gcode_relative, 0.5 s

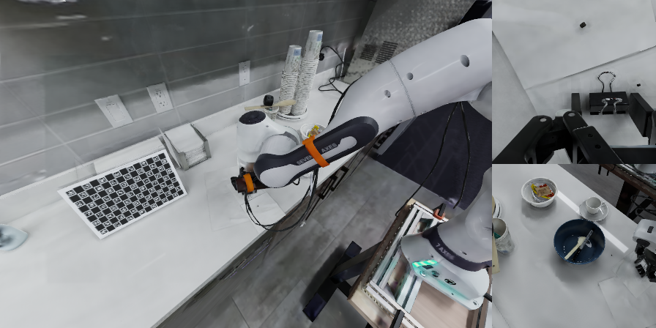R 557 341 16, 0 0 -100, 46 89 0, 48. Camera 274 599 601, 51 -43 -74, -63 -78 1

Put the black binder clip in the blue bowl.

G91 G1 X0.5 Y0.5 Z0.2 A0.0 B0.0 C0.0 S44.7
